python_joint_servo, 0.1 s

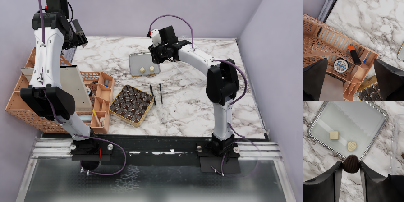R joints 32 119 100 -24 -8 -10, 465 0 132, 55 50 -67, 69 -72 3, 30. L joints 4 94 110 -68 -16 -20, 373 377 293, 55 33 -77, 52 -86 0, 86. Camera -189 15 839, 48 1 -88, 2 -100 0
right.servo_j([0.562, 2.077, 1.753, -0.423, -0.131, -0.179])
right.gripper.move(0.030)
left.servo_j([0.074, 1.648, 1.917, -1.187, -0.279, -0.352])
left.gripper.move(0.086)

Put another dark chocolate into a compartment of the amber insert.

right.servo_j([0.718, 2.052, 1.733, -0.553, -0.065, -0.169])
right.gripper.move(0.000)
